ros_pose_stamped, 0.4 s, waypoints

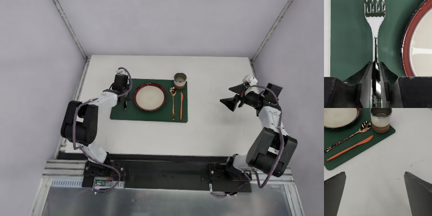R 337 -287 195, 60 78 -19, 79 -61 -2, 86. L 400 246 62, 67 7 -74, 7 -100 -2, 10. Camera -166 15 950, 49 2 -87, 3 -100 -1
right_pose: {position: {x: 0.3366, y: -0.2867, z: 0.1946}, orientation: {x: -0.695, y: -0.335, z: -0.567, w: 0.288}}
right_gripper: {position: 0.0856}
left_pose: {position: {x: 0.3999, y: 0.2458, z: 0.0621}, orientation: {x: -0.932, y: -0.030, z: -0.361, w: 0.024}}
left_gripper: {position: 0.0099}

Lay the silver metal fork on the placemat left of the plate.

right_pose: {position: {x: 0.3367, y: -0.2867, z: 0.1948}, orientation: {x: -0.696, y: -0.335, z: -0.566, w: 0.289}}
right_gripper: {position: 0.0866}
left_pose: {position: {x: 0.4066, y: 0.2409, z: 0.0311}, orientation: {x: -0.924, y: -0.006, z: -0.382, w: 0.003}}
left_gripper: {position: 0.0000}
